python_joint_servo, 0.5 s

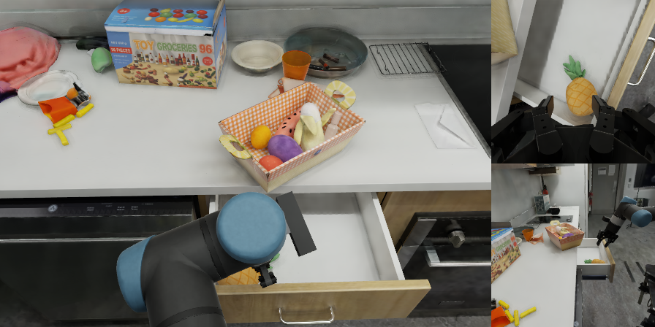R joints -232 -80 126 -147 -68 1, 477 -239 219, 40 10 -91, -70 -61 -38, 54. Camera 151 -332 822, 64 21 -74, 32 -95 0
arm.servo_j([-4.048, -1.403, 2.207, -2.557, -1.178, 0.023])
arm.gripper.move(0.054)

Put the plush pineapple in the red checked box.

arm.servo_j([-3.960, -1.037, 1.866, -2.281, -1.204, -0.313])
